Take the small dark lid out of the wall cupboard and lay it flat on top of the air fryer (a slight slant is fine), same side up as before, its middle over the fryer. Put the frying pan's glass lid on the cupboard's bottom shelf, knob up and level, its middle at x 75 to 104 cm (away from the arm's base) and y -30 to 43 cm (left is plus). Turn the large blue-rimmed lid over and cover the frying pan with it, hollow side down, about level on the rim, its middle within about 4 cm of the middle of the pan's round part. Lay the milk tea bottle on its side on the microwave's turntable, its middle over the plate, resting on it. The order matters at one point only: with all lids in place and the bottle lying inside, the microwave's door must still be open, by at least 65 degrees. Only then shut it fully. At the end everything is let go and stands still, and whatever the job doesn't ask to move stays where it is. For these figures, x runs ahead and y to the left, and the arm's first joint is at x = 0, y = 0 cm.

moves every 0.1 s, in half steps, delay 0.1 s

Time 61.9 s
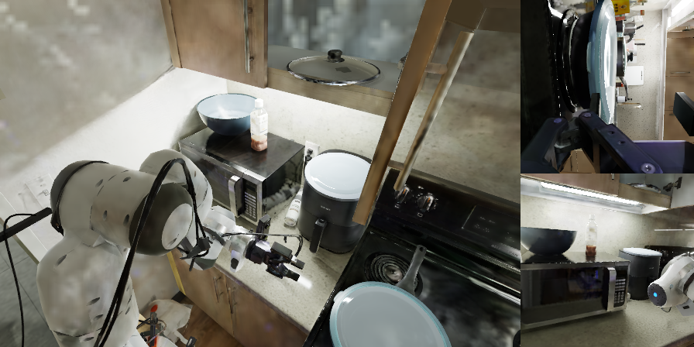C537 R529671362587519455514402485070e444568320

R425400609538504542500
R426404612538504542500
R426408612536504543500
R426410615536504543500
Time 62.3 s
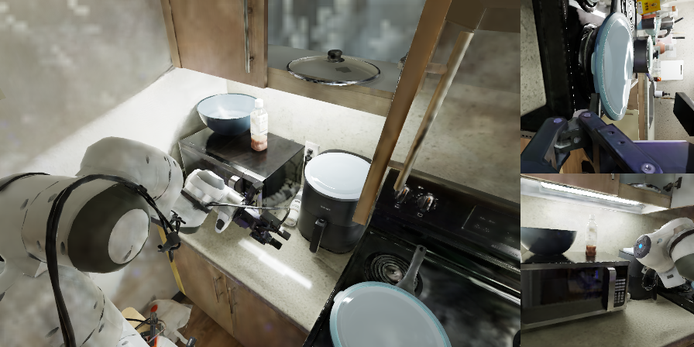C537 R517656377580542457531410469070e434564309

R434424610535502540500
R442434603532502536500
R449446595530502533500
R451454592528502532500
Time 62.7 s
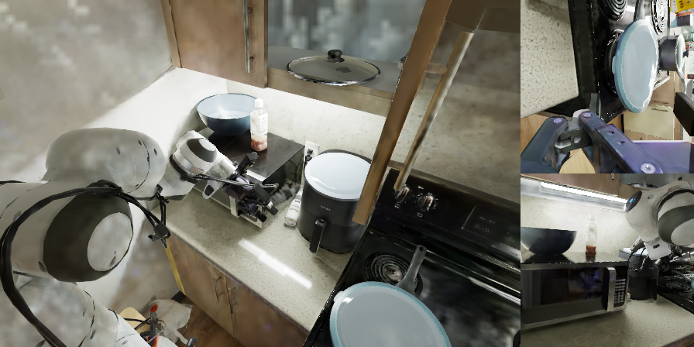C537 R507646390571560463545421457070e431563306

R448458592527502534500
R447460594527502534500
R447466599528500536500
R446470600528500536500
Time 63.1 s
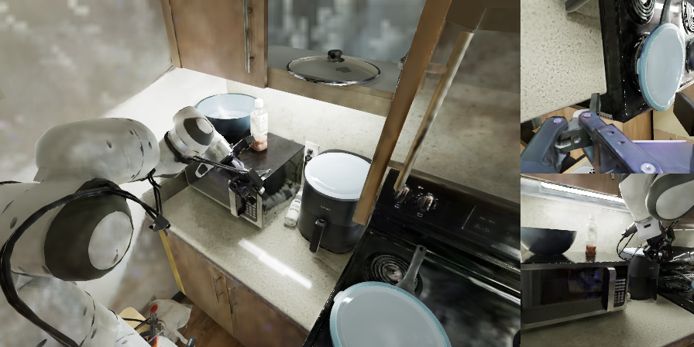C537 R499640400561573471555434449070e431564307

R446478605528500536500
R446482608530500537500
R446492612529498539500
R448498613530498540500
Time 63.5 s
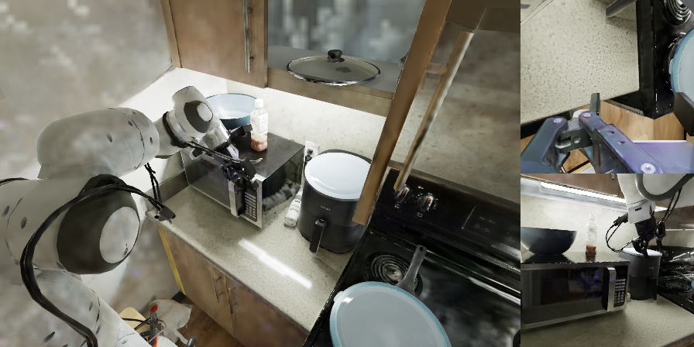C537 R489638413546587481566452442070e433564310

R448508613530496540500
R451512612530496540500
R452518610530496540500
R453520609530496540500
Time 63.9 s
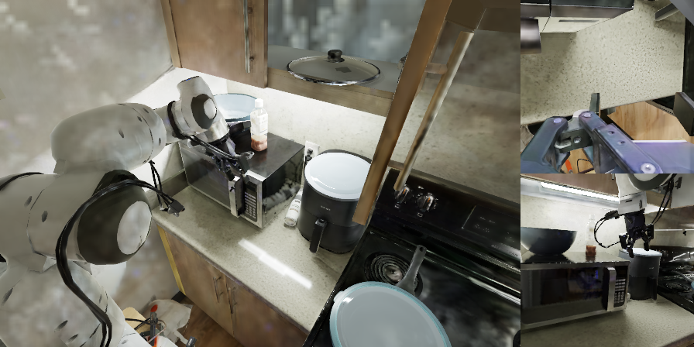C537 R481641424532594491574469440070e435565313

R456524606530496537500
R459528605530498537500
R467536596526498531500
R476544587524498527500
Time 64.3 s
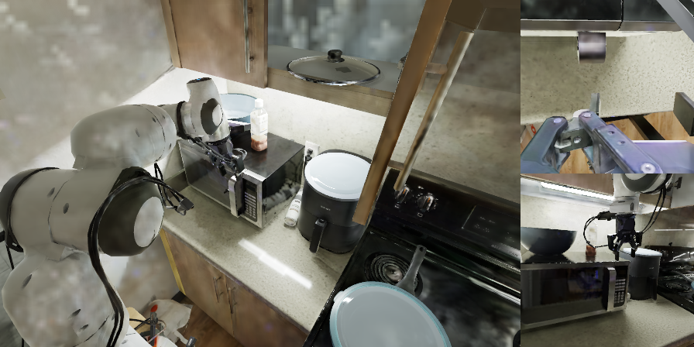C537 R472648437514599503579490440070e438567318

R489530565519500520500
R499532550514502512500
R506532538511504509500
R509532533510504506500
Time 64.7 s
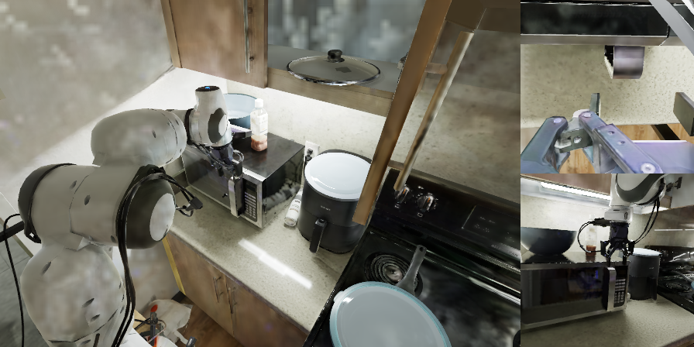C537 R471655441509599505580496441070e440568322

R509522525510504506500
R510518524511504504500
R511514522510504503500
R512512520510504503500
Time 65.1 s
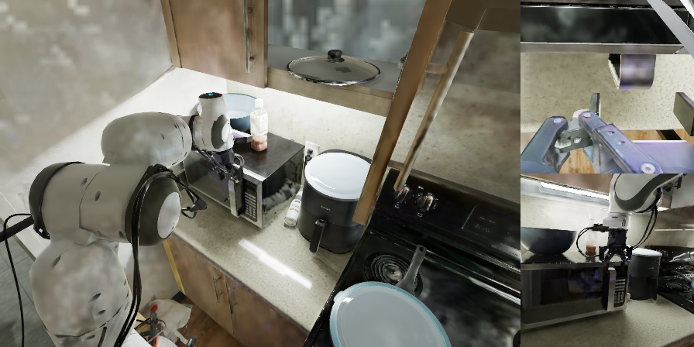C537 R471660442508600506580497441070e442569323

R512512520510504503500
R512510520511504501500
R512510520511504501500
R513510519511504501500
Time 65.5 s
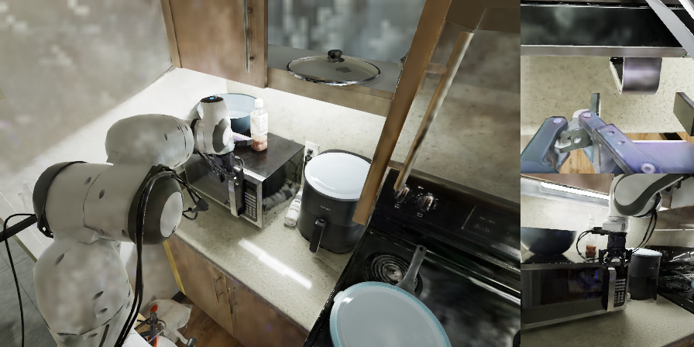C537 R470663443507600506581498441070e442569324

R513508519509504500500
R513502519509504500500
R513496519509504500500
R514492519509504500500
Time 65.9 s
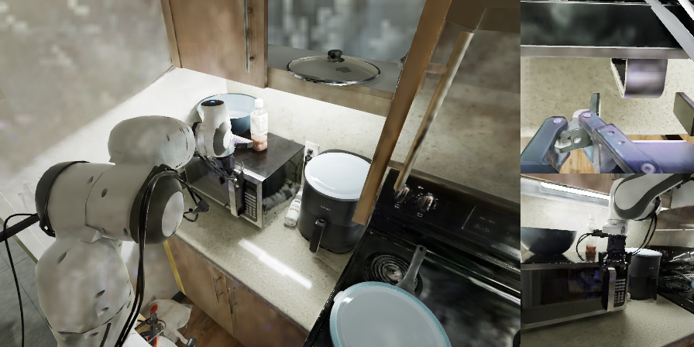C537 R470665443507600506581498441070e443569325

R514492519509504500500
R514492519509504500460
R510492515508504502460
R506496510506504501460
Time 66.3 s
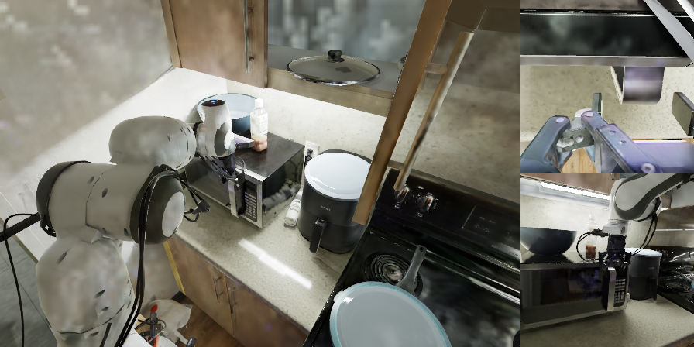C537 R473664445508599509580499440052e443569325

R499498506503502502460
R494498503501502503460
R493500501499502502462
R497500498499502502468
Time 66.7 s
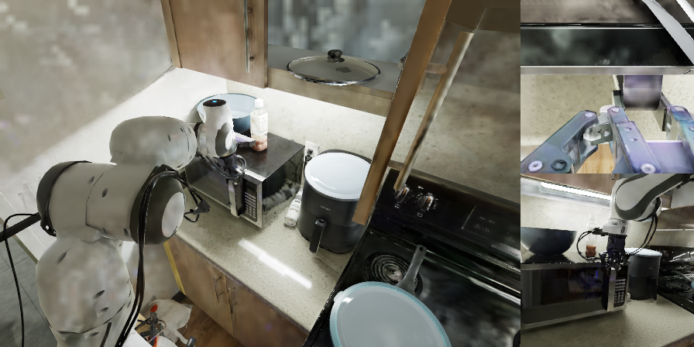C537 R472664445507599510580500440032e443569325

R497500498499502502468
R497500498499502502468
hold
hold
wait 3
